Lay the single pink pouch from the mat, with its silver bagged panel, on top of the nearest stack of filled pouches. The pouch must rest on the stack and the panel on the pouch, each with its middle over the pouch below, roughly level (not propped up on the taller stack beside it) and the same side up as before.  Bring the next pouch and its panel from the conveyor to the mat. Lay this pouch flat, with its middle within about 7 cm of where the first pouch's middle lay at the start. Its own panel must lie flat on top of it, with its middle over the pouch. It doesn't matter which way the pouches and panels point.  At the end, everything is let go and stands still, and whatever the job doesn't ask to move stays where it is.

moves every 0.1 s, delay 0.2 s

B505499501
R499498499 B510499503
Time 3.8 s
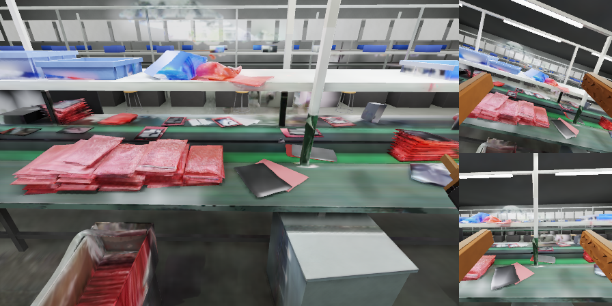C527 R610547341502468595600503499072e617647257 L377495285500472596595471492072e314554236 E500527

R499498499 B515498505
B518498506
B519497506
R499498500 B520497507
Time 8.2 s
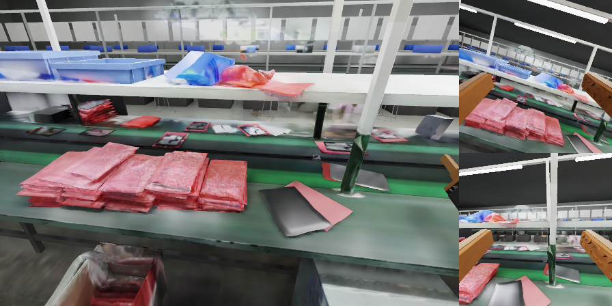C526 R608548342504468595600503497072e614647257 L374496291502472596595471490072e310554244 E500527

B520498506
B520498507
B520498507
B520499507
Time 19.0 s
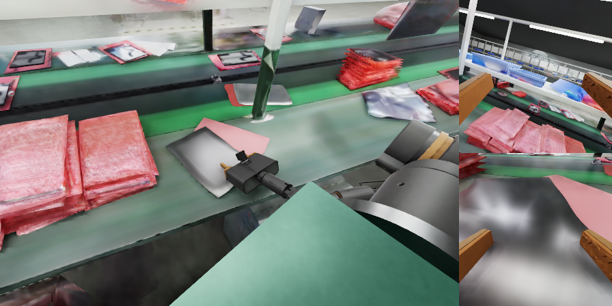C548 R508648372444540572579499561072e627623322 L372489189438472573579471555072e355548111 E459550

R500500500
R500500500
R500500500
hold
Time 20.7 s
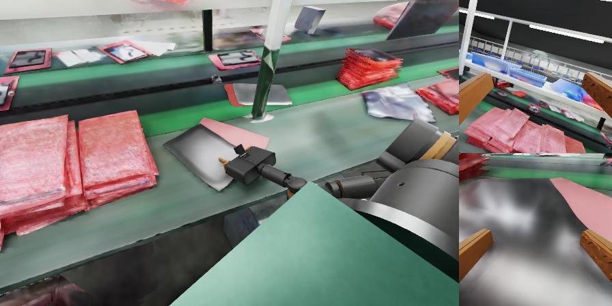C548 R506648379438540567573500568072e629618329 L372489189438472573579471555072e355548111 E459550

R499500513500497500500
R499500512500497500500
R500501512500497500500
R499501512500497500500
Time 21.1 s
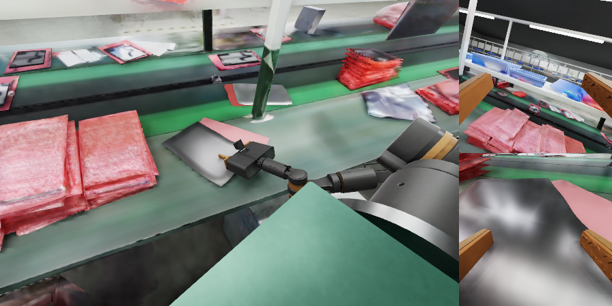C548 R506648384434540564570500572072e630615332 L372489189438472573579471555072e355548111 E459550

R499501513500498500500
R499500513500498500500
R500500512500497500500
R500500512500497500500
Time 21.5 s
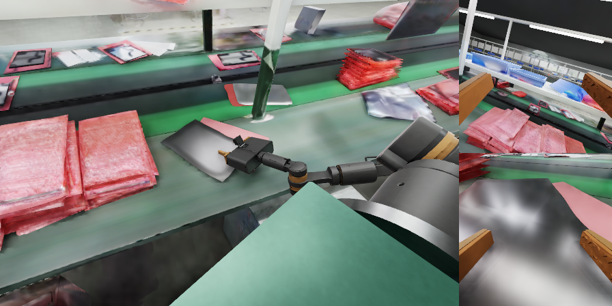C548 R505648389431539561567500575072e631612335 L372489189438472573579471555072e355548111 E459550

R500501512500497499500
R500501508
R500500507
R499500508500498500500
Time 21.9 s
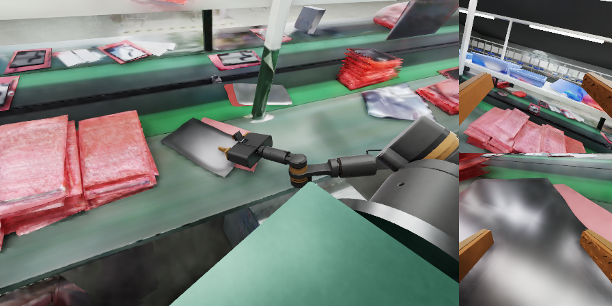C548 R504648393429540558564500577072e631610338 L372489189438472573579471555072e355548111 E459550

R499500507
R500501508500499500500
R499501507500498500500
R500500507
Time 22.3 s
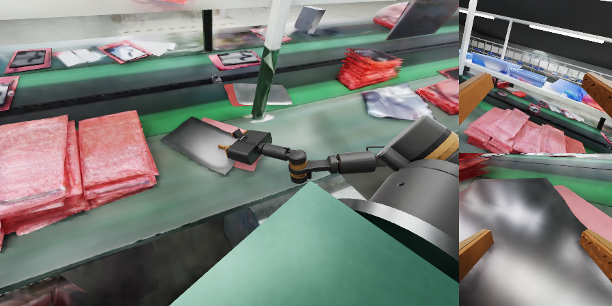C548 R504648395428540556562500579072e631609339 L372489189438472573579471555072e355548111 E459550

R500500506
R500501503
hold
R500491500
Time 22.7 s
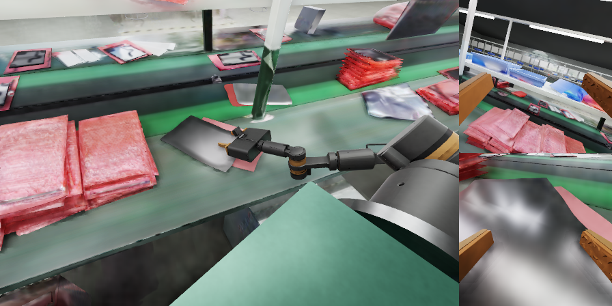C548 R504648398427540556561500579072e631607341 L372489189438472573579471555072e355548111 E459550

R500480500
R500486500
R500496500
hold
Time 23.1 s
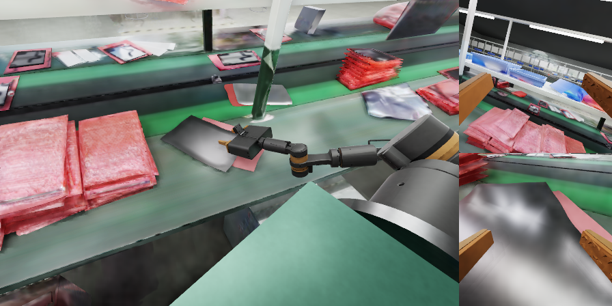C548 R504643398427540556561500579072e632605342 L372489189438472573579471555072e355548111 E459550

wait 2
R505500498500499499500
R511501496499499499500
R514501495499500499500
R512501496499501498500
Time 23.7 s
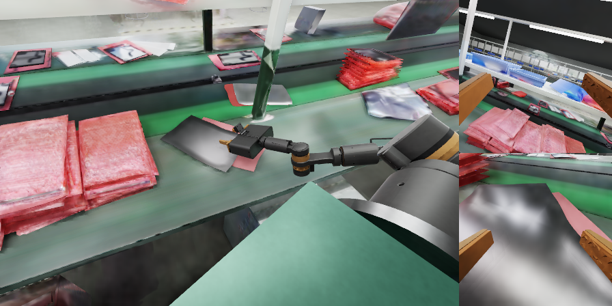C548 R506644397427541555560500580072e634603342 L372489189438472573579471555072e355548111 E459550

R511501496
R512500495499500499500
R514501495498500498500
R511500496
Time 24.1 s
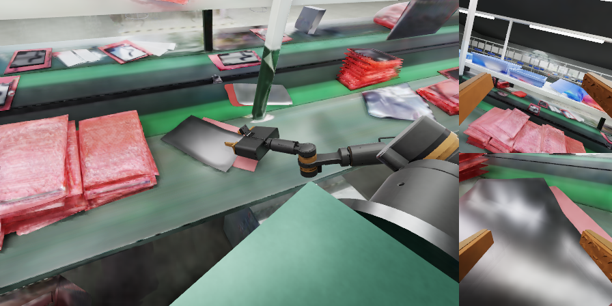C548 R511644395429544555561500579072e638599341 L372489189438472573579471555072e355548111 E459550

R511500496
R513501495499500499500
R514502495498501498500
R511501496
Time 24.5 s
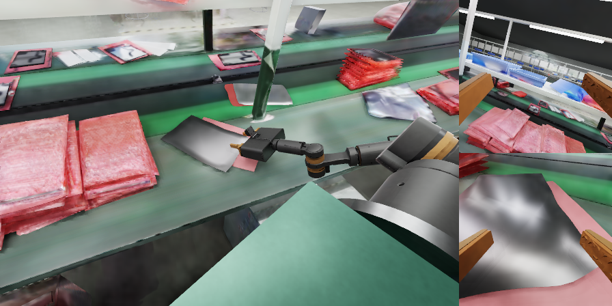C548 R516644393429546554561500579072e641595339 L372489189438472573579471555072e355548111 E459550

R511500497499500498500
R511500496
R510500496
R510501497499500499500
